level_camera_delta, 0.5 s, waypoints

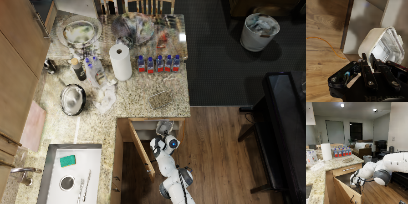R 125 1936 649, -11 88 46, -25 -48 84, 11. Camera 1585, 0 89 46, 100 -1 0

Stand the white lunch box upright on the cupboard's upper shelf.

R516508518504508504489
